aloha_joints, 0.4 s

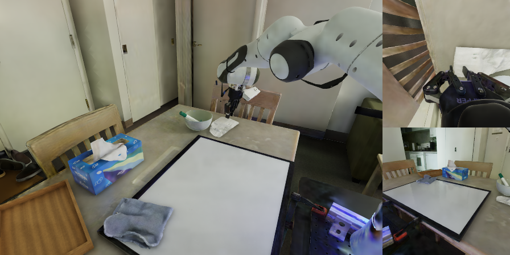R joints -31 64 -22 -63 33 130 -53, 583 -551 39, 16 -3 -99, 14 99 -1, 38. Camera 248 444 508, 45 -76 -47, -86 -51 0
[-0.539, 1.123, -0.386, -1.093, 0.573, 2.264, -0.929, 0.43]

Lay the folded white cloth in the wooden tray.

[-0.541, 1.128, -0.386, -1.090, 0.572, 2.258, -0.928, 0.37]
